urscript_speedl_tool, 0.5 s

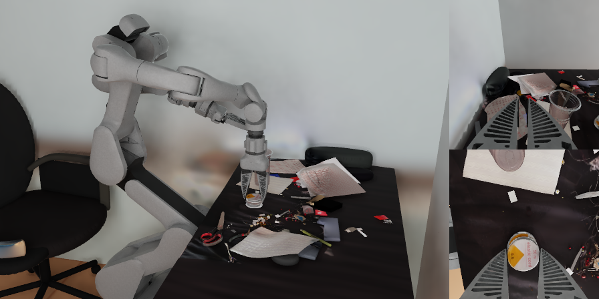R 112 820 1737, 0 100 -1, 94 0 -34, 61. L 100 652 2065, 90 40 -20, -21 0 -98, 17. Camera 860, 0 34 94, 100 0 0

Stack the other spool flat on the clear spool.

speedl(in_tool([0.003, 0.000, 0.010, 0.00, 0.00, 0.00]), a=5) # right
rq_move(133) # right
speedl(in_tool([0.000, 0.000, 0.000, 0.00, 0.00, 0.00]), a=5) # left
rq_move(216) # left
